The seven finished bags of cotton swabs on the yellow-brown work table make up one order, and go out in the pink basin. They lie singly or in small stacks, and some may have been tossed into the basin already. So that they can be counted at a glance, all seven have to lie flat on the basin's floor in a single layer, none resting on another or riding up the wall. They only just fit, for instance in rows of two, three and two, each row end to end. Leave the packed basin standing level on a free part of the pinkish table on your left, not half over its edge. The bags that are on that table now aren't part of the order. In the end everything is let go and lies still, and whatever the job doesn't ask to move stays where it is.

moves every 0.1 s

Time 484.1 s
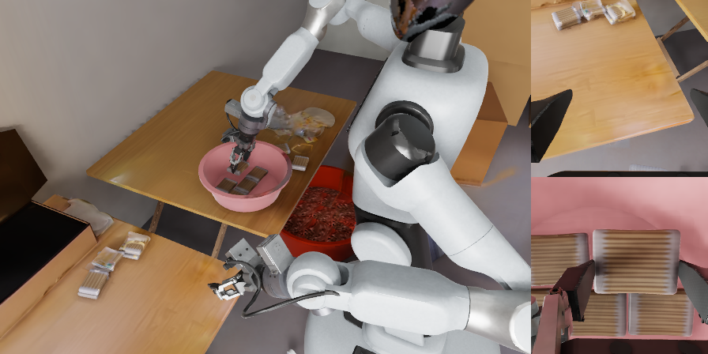C541 R475742541478597512554502584069e552606564 L475705401438558553564497577098e609656340

R500512499
R500514498e504521503
R500512498e506523505
R502511498
R501510498
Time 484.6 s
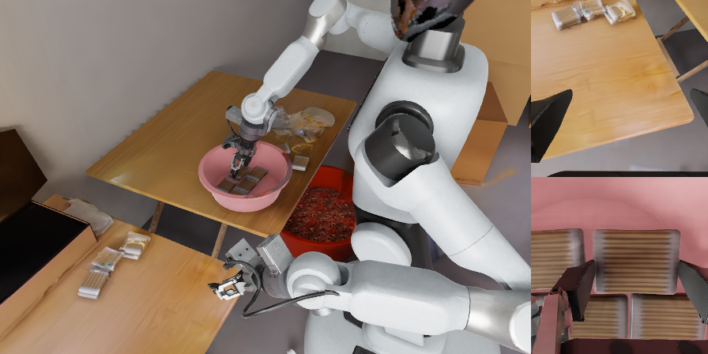C541 R476748540478597512554502584069e553614565 L475705401438558553564497577098e609656340

R500506499500500500514
R499502498500500500505e503507502
Re503506502
hold
hold
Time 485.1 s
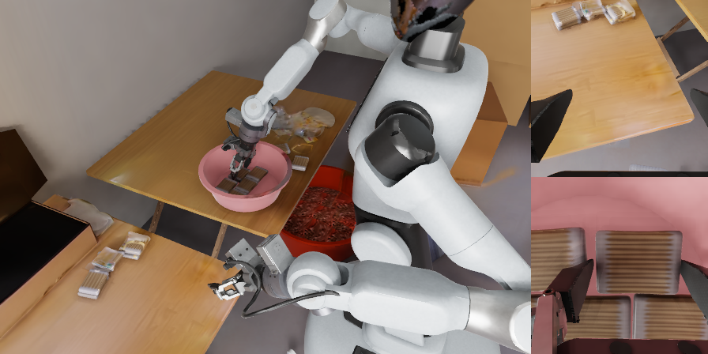C541 R476749540478597512554502584074e554615565 L475705401438558553564497577098e609656340

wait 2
R501488501
R501476501
R503455503498506499515
R508441506496512498515e533492519
R517441520495517498511e548501525
